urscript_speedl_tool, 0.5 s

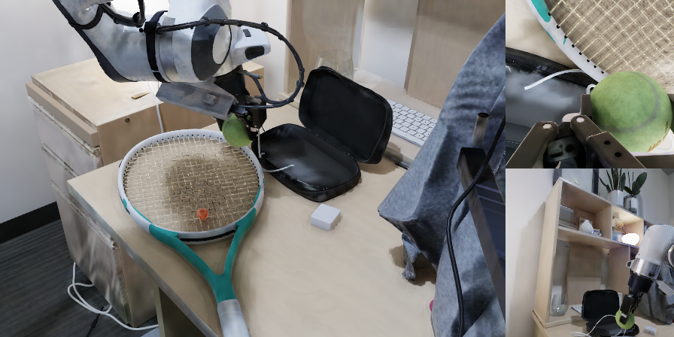R -26 501 880, 18 94 29, -85 1 52, 61. Camera 604, 0 55 83, 100 0 0

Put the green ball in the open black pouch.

speedl(in_tool([-0.042, -0.110, 0.039, 0.01, -0.05, 0.01]), a=5)
rq_move(192)
